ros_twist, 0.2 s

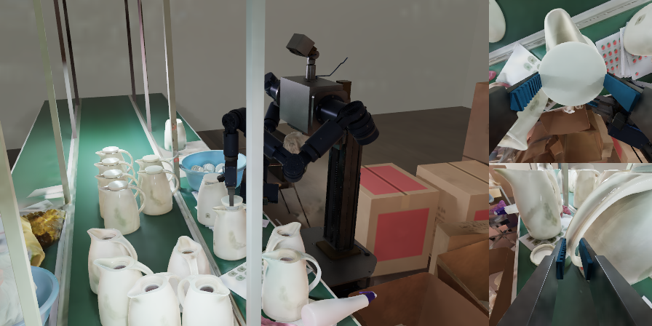R 374 300 136, 41 82 -40, 90 -44 0, 17. L 482 309 232, -1 0 -100, -34 -94 0, 77. Camera 950 1741 926, -32 -88 -34, -94 34 0

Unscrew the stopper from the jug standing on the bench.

right_twist: {linear: {x: 0.000, y: 0.000, z: 0.000}, angular: {x: 0.00, y: 0.00, z: 0.00}}
right_gripper: {position: 0.009}
left_twist: {linear: {x: -0.001, y: 0.009, z: 0.055}, angular: {x: 0.00, y: 0.00, z: 0.00}}
left_gripper: {position: 0.036}
